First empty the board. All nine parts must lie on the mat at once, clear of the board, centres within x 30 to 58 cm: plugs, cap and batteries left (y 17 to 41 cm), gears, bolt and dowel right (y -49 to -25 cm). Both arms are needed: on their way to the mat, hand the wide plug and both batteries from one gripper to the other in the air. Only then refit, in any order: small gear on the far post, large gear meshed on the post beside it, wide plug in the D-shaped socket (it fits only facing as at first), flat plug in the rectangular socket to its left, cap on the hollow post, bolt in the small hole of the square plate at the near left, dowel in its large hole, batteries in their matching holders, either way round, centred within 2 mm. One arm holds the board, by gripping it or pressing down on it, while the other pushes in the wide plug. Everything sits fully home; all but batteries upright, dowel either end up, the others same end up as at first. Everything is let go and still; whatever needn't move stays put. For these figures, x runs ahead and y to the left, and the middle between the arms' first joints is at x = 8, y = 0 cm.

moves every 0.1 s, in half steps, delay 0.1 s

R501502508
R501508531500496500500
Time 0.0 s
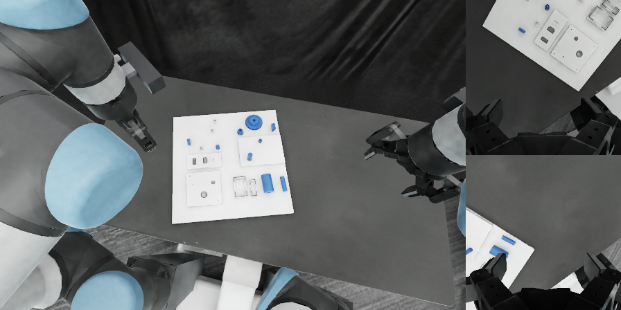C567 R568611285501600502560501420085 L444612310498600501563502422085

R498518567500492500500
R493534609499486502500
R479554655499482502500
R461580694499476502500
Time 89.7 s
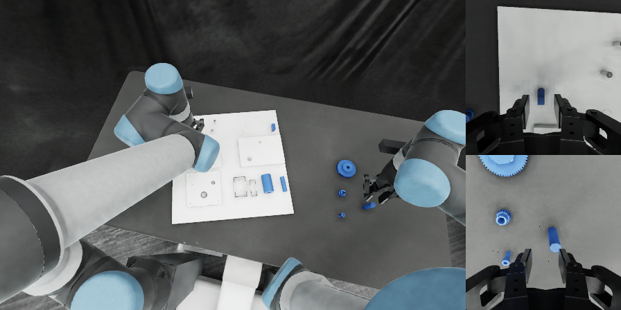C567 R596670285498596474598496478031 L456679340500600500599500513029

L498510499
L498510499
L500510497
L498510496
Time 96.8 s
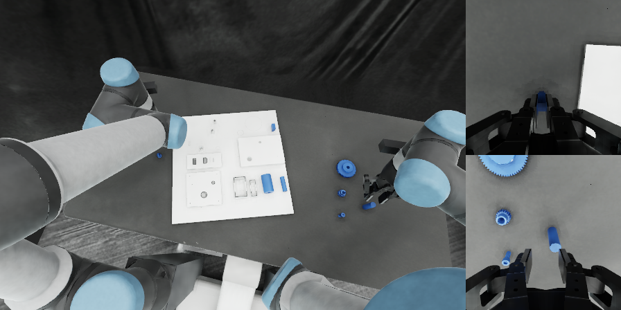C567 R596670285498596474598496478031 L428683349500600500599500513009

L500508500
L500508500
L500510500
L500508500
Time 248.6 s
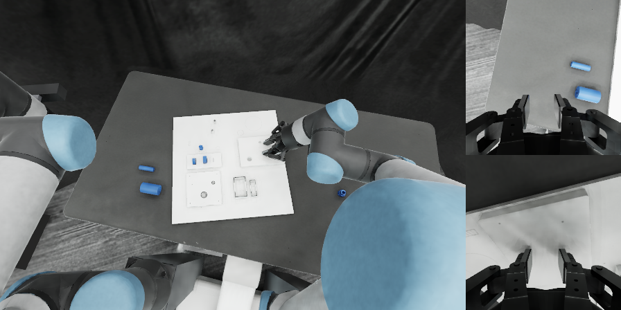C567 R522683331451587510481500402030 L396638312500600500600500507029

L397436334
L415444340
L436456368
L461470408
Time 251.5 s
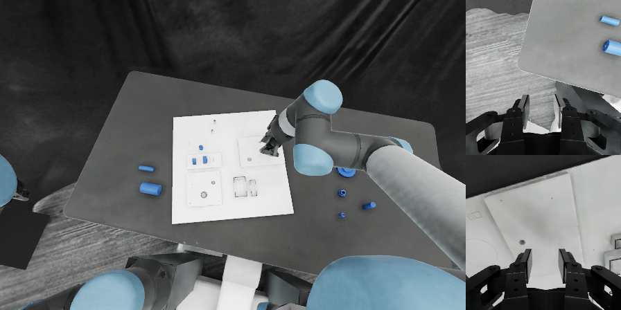C567 R519674330469595505481499402030 L376626281500600500600500507029

R495486506501500493500
R495486506501500493500
R495486506501500493500
R495484506502500494500
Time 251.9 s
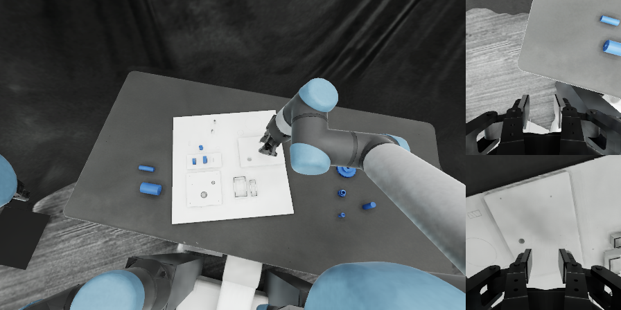C567 R518674330472596504481499402030 L376626281500600500600500507029

R495486506
R498486506
R498488506
R499488507
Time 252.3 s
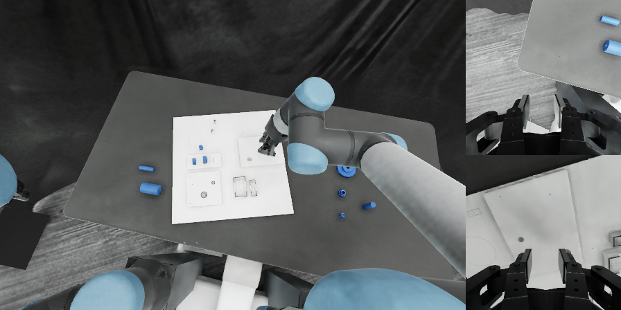C567 R518673330474596504481499402030 L376626281500600500600500507029

R499488507
R502490507
R501492506
R502494504
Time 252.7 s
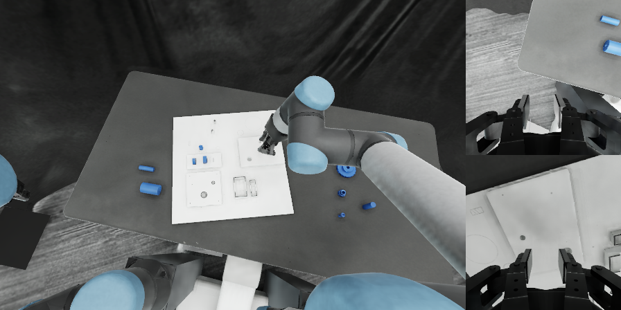C567 R518672330474596505481500402030 L376626281500600500600500507029

hold
hold
hold
hold
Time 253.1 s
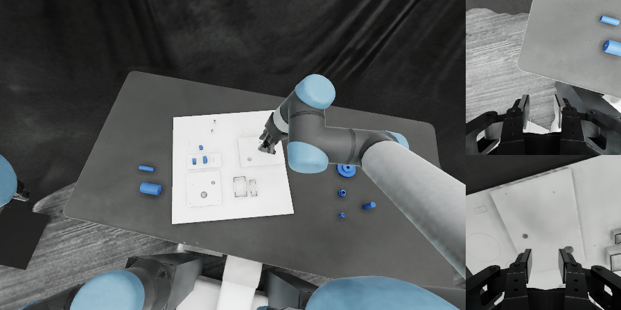C567 R518671331474596505481500402030 L376626281500600500600500507029

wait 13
R486502502498500499500
R453504511495498496500
R397508523492498491500
R330512534488498486500
R260518532486498479500
R294514525489498481500
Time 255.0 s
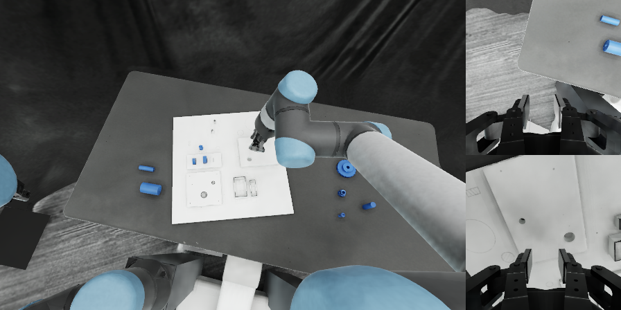C567 R507673333477597502481497402030 L376626281500600500600500507029

R246520508492500478500
R206526484494500475500
R257522481498500480500
R223528454499500479500
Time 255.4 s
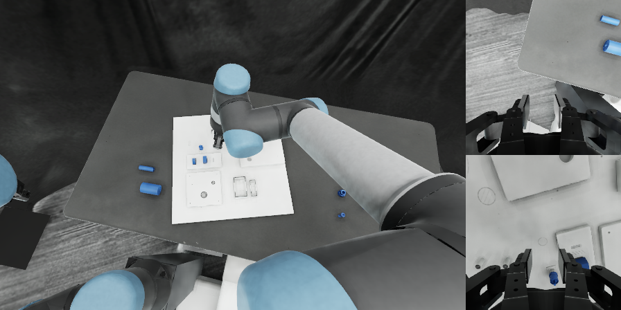C567 R478675334486599497481495402030 L376626281500600500600500507029

R295520460501498486500
R266526434502498484500
R255528416505498484500
R304522429506500487500
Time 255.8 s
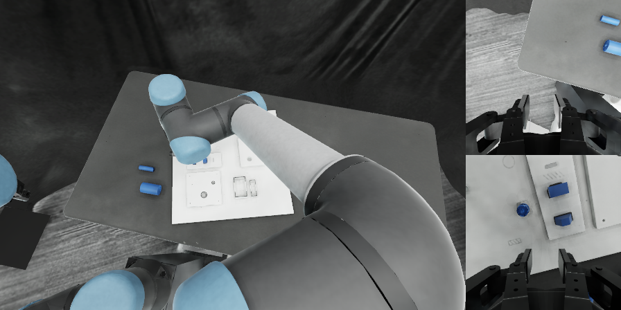C567 R450679329493600497481496402030 L376626281500600500600500507029

R313522420506500487500
R355516431505500491500
R399510450505500494500
R434506468
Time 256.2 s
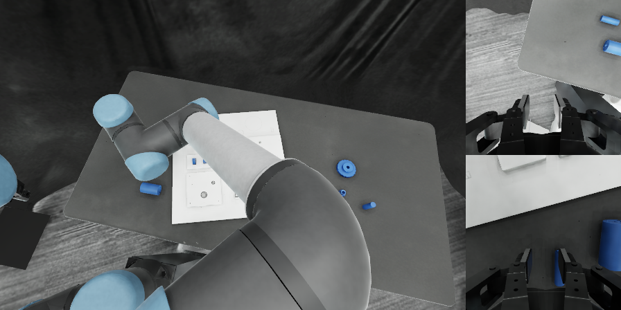C567 R427682320499600499481499402030 L376626281500600500600500507029

R462502483
R481500492
R490498497
R493496499
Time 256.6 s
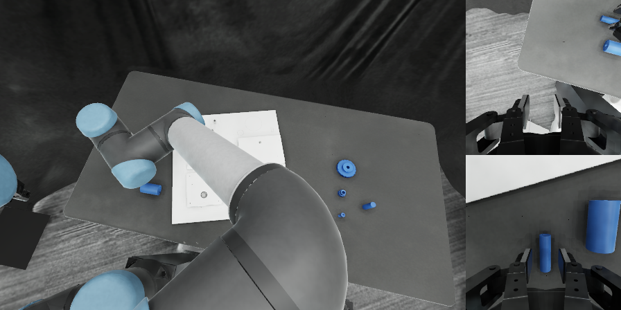C567 R422683317500600500481500402030 L376626281500600500600500507029

R494496501
R496496502
hold
hold
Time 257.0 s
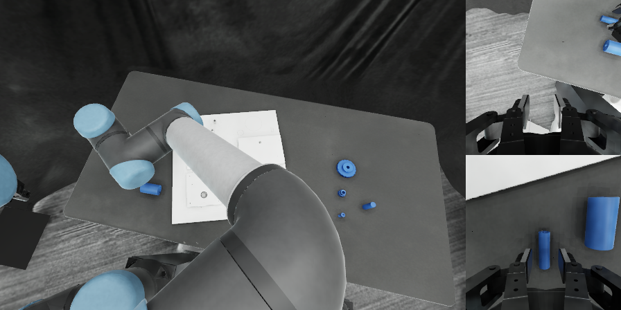C567 R421682317500600500481500402030 L376626281500600500600500507029

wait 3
R501504498
R501506498
R501508498
R503510500
R503510500
R503512500
R501512498
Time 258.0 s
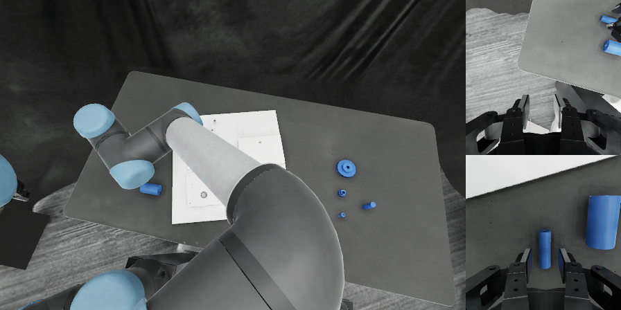C567 R420683317500600501481501402030 L376626281500600500600500507029

R501512498
R503512500
R503512500
R504512498
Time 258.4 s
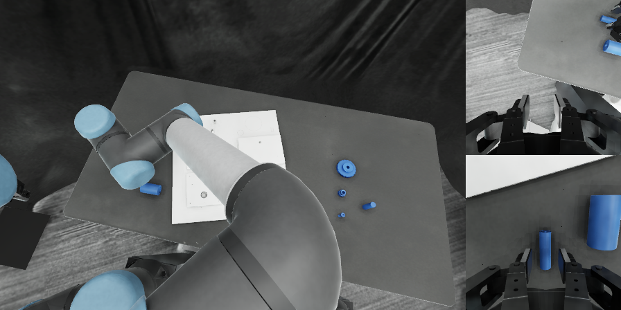C567 R420684317500600501481501402030 L376626281500600500600500507029

R504512498
R504512498
R504512498
R503512500
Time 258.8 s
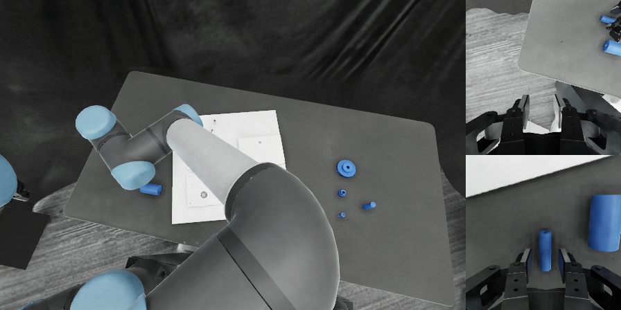C567 R420685317500600501481501402030 L376626281500600500600500507029

R503514500
R503514500
R503514500
R504512498
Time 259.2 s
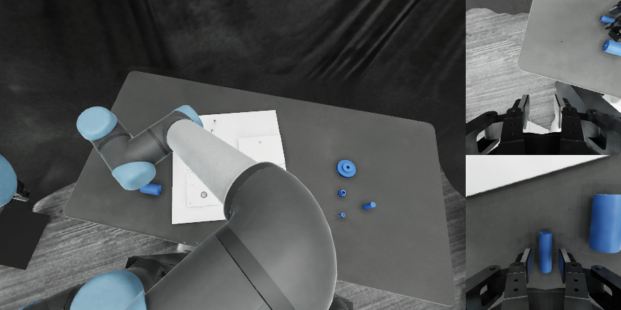C567 R420686317500600501481501402030 L376626281500600500600500507029

R504512498
R504512498
R504510498
R504508498
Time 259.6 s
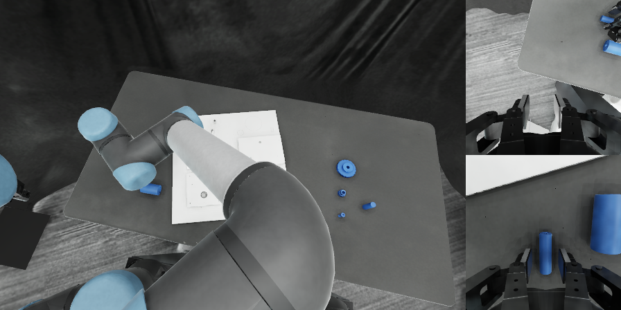C567 R420687317500600501481501402030 L376626281500600500600500507029

R504506498
R504506498
R503504500
R503504500
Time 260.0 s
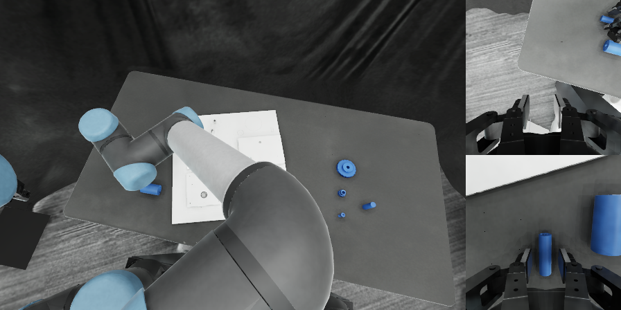C567 R420687317500600500481500402030 L376626281500600500600500507029

hold
hold
hold
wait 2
R497498500500500500470
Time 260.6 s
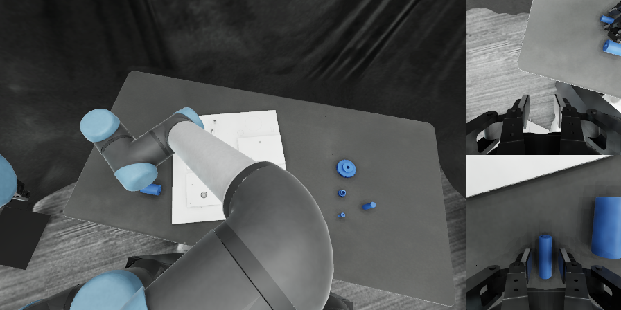C567 R421688317500600500481500402030 L376626281500600500600500507029

R497498500500500500470
R500498500500500500470
R499498502
R499496502500500500479
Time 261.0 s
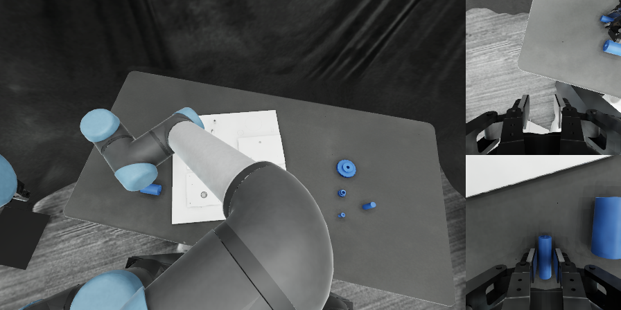C567 R421688317500600500481500402017 L376626281500600500600500507029

R499496502500500500487
R499486502500500500487
R499478502500500500487
R500458500500482500490
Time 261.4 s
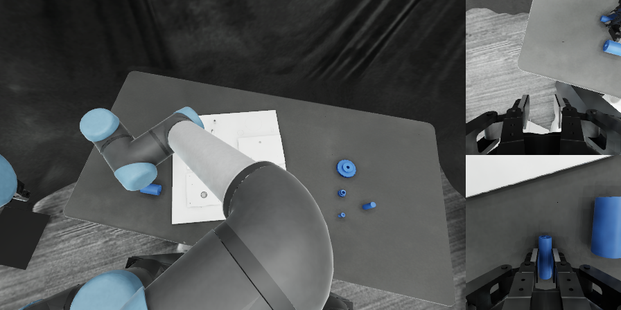C567 R421688317500600500481500402013 L376626281500600500600500507029

R500438500500466500490
R508428499502450501490
R515424497502440501490
R527432496502436501490
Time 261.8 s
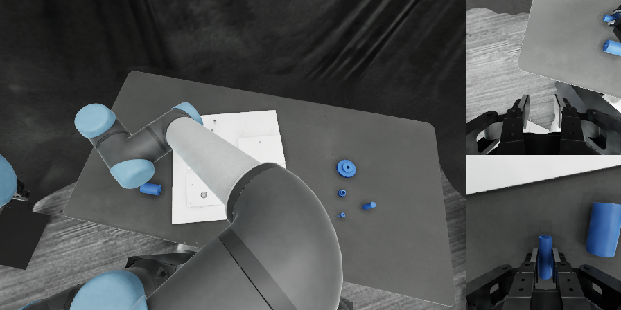C567 R421682317501600500492500400013 L376626281500600500600500507029

R533442493502434501490
R531458494500448500490
R522472495500464500490
R515484497500480500490
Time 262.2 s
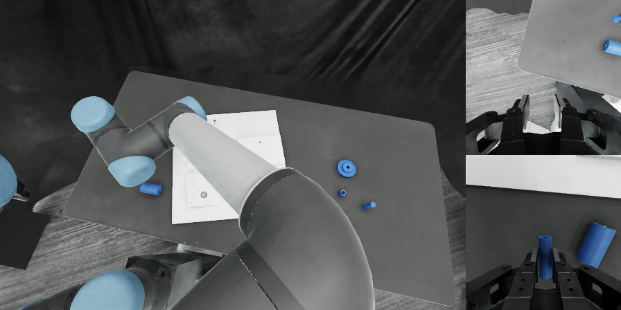C567 R424676316500600500518500402013 L376626281500600500600500507029

R510490497500490500490
R506494499
R504494498
R503496500
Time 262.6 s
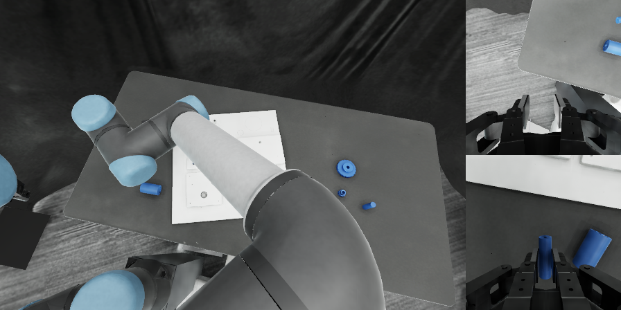C567 R425674316500600500524500403013 L376626281500600500600500507029

R503496500
hold
hold
hold
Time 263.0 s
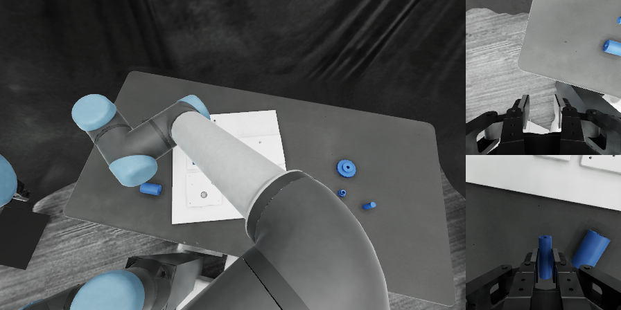C567 R426674316500600500525500403013 L376626281500600500600500507029

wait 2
R502502501
R509502502500496500490
R520500503500492500490
R535500507500484500490
R553498511500478500490
R568498513500472500490
R583498515500466500490
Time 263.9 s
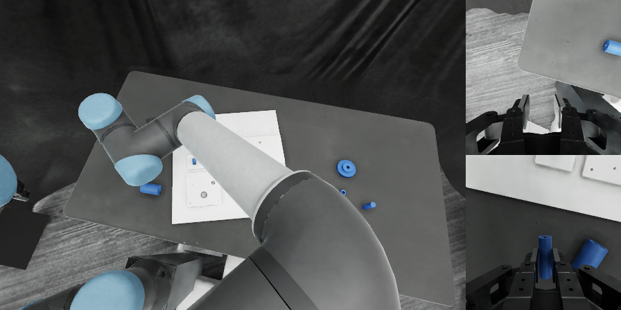C567 R429674317501600500528500404013 L376626281500600500600500507029

R597498513500460500490
R608498512500454500490
R621498509500450500490
R629498505502446501490
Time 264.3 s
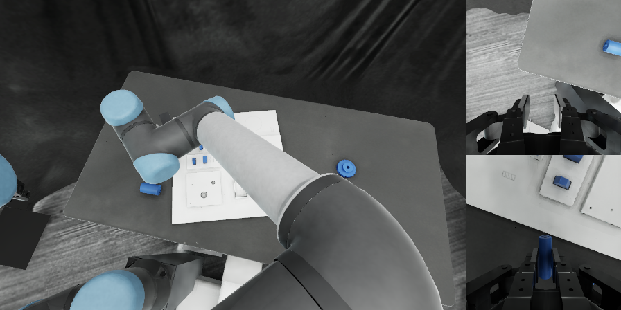C567 R439674318501600500542499409013 L376626281500600500600500507029

R635500500502442501490
R642502495502440501490
R644502489500436500490
R645504482500436500490
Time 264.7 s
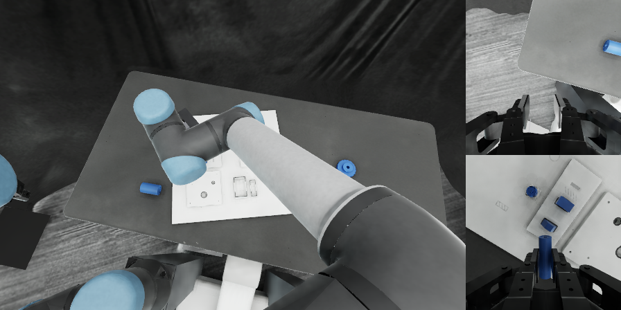C567 R457674319500600500564500423013 L376626281500600500600500507029

R645506475500434500490
R642508469500434500490
R639510463500434500490
R635510459500434500490
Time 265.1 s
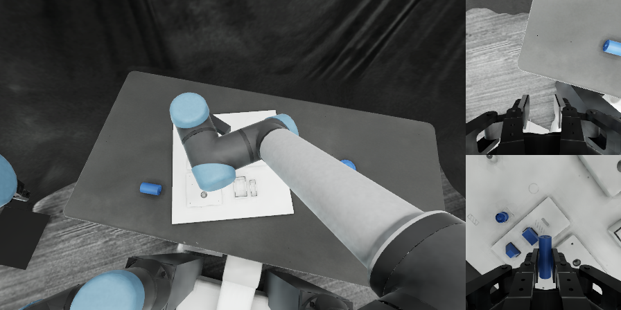C567 R474674316500600500582500443013 L376626281500600500600500507029

R629512454500436500490
R621512451500438500490
R613514447500440500490
R604514447500444500490
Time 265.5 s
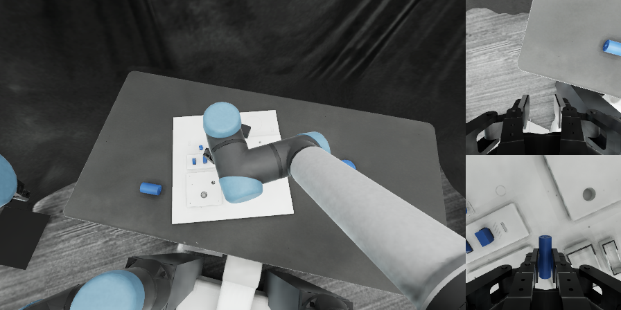C567 R490676311500600500594500467013 L376626281500600500600500507029

R594514447500448500490
R584514449500452500490
R574512452500456500490
R562512457500462500490
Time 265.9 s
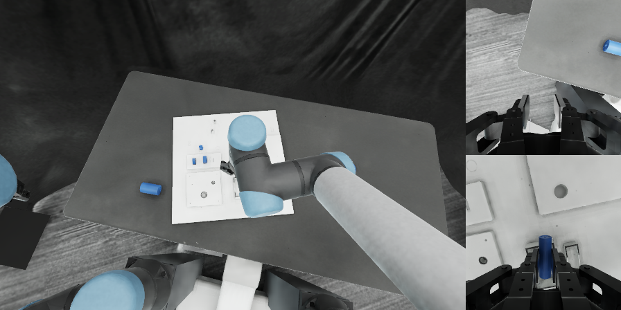C567 R502677304500600500599500488013 L376626281500600500600500507029

R551510461500468500490
R539508470500474500490
R527506478500480500490
R518504487500488500490
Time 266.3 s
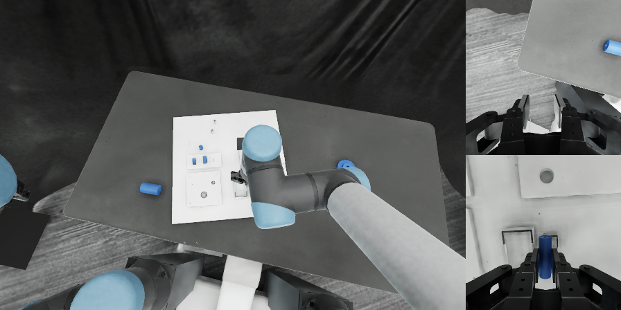C567 R509679300500600499600500502013 L376626281500600500600500507029

R511502493500492500490
R505502497
hold
hold
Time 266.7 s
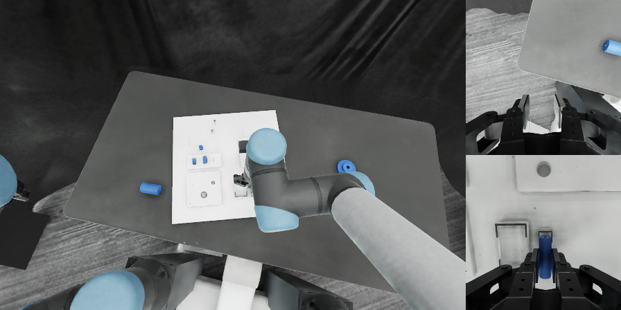C567 R510679298500600499600500506013 L376626281500600500600500507029

hold
hold
R500502500
R500504500
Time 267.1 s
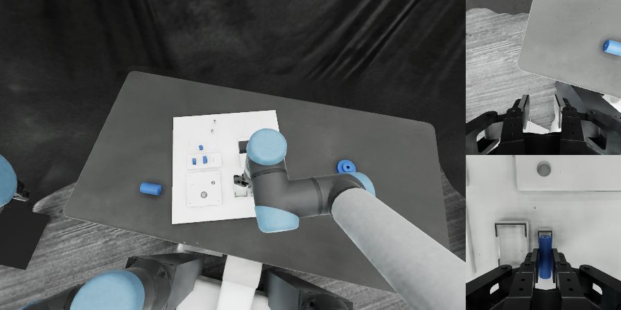C567 R510679298500600500600500507013 L376626281500600500600500507029

R500506500
R500508500
R501508498
R501510498
R500510497
